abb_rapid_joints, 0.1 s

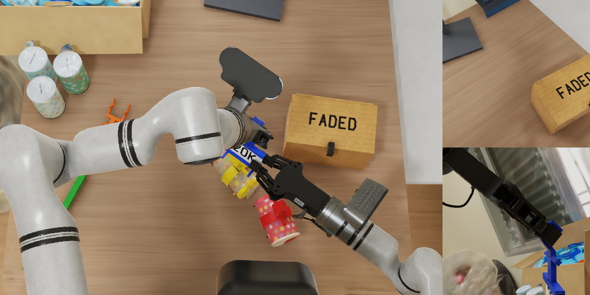R joints -10 113 -114 -87 -50 -41 85, 353 -16 238, 61 80 0, 73 -56 -38, 20. L joints -84 -78 121 96 -76 -84 -45, 392 -4 313, 37 -27 -89, -60 -80 -1, 20. Camera -6 51 1324, 34 0 -94, 1 -100 0
T_ROB_R: MoveAbsJ [-9.9,112.7,-113.7,-87.3,-49.9,-41.2,85.2], vmax, fine, tool0;
T_ROB_R: g_MoveTo 20.1;
T_ROB_L: MoveAbsJ [-83.9,-77.8,121.4,95.8,-75.8,-84.3,-45.1], vmax, fine, tool0;
T_ROB_L: g_MoveTo 19.6;

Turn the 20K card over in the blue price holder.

T_ROB_R: MoveAbsJ [-9.8,112.9,-113.9,-87.3,-50.1,-40.9,85.2], vmax, fine, tool0;
T_ROB_R: g_MoveTo 0.0;
T_ROB_L: g_MoveTo 0.0;
